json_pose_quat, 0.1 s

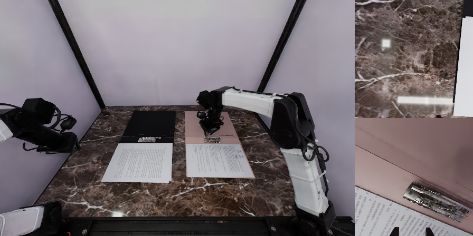R 389 -158 71, 8 3 -100, 42 -91 0, 24. L 239 431 148, 35 3 -94, 8 -100 0, 38. Camera -87 1 582, 76 0 -64, 0 -100 -1
{"right": {"position": [0.389, -0.158, 0.071], "rotation": [0.008, -0.976, -0.214, -0.041], "gripper": 0.024}, "left": {"position": [0.239, 0.431, 0.148], "rotation": [0.008, -0.983, -0.039, -0.178], "gripper": 0.038}}

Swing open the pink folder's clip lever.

{"right": {"position": [0.391, -0.157, 0.070], "rotation": [0.010, -0.976, -0.215, -0.043], "gripper": 0.021}}
